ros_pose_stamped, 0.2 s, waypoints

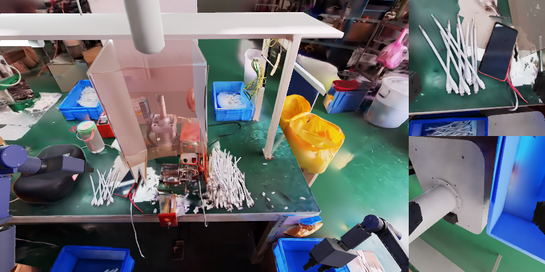R 291 -430 -99, -26 51 -82, 0 -85 -52, 81. L 547 458 202, 50 -21 -84, 0 -97 25, 82. Base. Camera 87 0 793, 74 -2 -67, -2 -100 0
right_pose: {position: {x: 0.2906, y: -0.4297, z: -0.0991}, orientation: {x: -0.954, y: -0.036, z: 0.124, w: 0.269}}
right_gripper: {position: 0.0812}
left_pose: {position: {x: 0.5470, y: 0.4576, z: 0.2016}, orientation: {x: 0.959, y: 0.034, z: 0.256, w: 0.120}}
left_gripper: {position: 0.0820}
base: {forward: 0.0000, left: 0.0000, turn_left: 0.000}

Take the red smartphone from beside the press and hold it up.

right_pose: {position: {x: 0.2902, y: -0.4295, z: -0.0992}, orientation: {x: -0.954, y: -0.036, z: 0.124, w: 0.269}}
right_gripper: {position: 0.0820}
left_pose: {position: {x: 0.5468, y: 0.4575, z: 0.2016}, orientation: {x: 0.959, y: 0.034, z: 0.256, w: 0.120}}
